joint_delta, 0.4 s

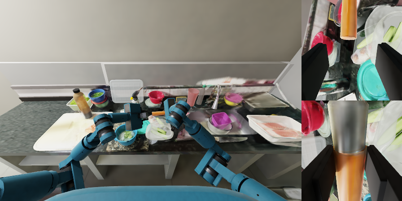R joints 146 -104 42 88 6 -103 -44, 598 -113 270, 67 11 -74, -73 -9 -68, 26. L joints -118 -96 150 -119 1 84 31, 539 25 302, 63 -58 -52, -70 -11 -71, 43. Torso joints 414. Base. Camera 57 3 763, 81 -2 -58, -1 -100 1

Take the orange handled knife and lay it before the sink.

R496530692435462448328474 L500500500500500500500501 B500500500
